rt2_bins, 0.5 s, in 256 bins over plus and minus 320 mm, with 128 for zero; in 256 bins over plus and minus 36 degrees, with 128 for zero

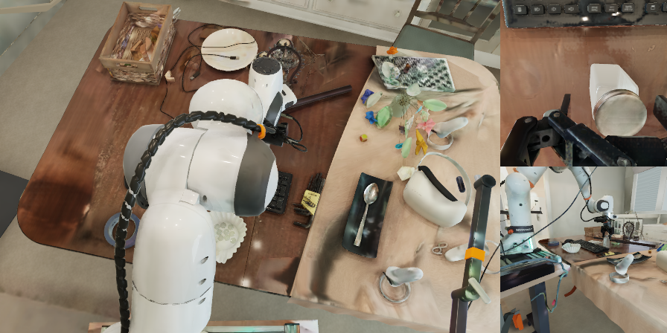R 630 -165 80, 0 0 -100, 28 96 0, 87. Camera 34 -129 1065, 45 1 -89, 0 -100 0

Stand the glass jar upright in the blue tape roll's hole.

0 128 128 128 128 127 128 120
